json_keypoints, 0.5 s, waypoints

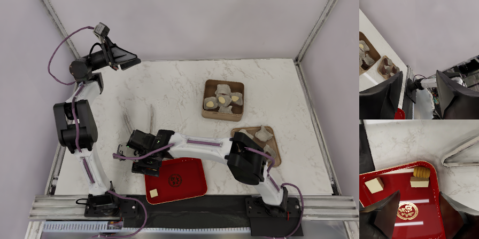R 143 153 78, 4 42 -91, 100 -6 1, 60. L 443 194 353, 26 -95 18, -50 3 87, 51. Camera -160 11 969, 49 3 -87, 1 -100 -3
{"right": {"points": [138.8, 102.3, 186.4, 103.1, 155.1, 77.1, 183.0, 150.2, 78.0]}, "left": {"points": [411.8, 307.5, 331.3, 425.3, 194.6, 383.8, 460.6, 192.6, 321.8]}}

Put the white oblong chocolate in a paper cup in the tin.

{"right": {"points": [137.2, 106.0, 180.4, 103.2, 158.8, 70.4, 184.1, 153.0, 72.6]}, "left": {"points": [411.7, 307.3, 331.0, 425.1, 194.5, 384.0, 461.1, 192.5, 321.4]}}
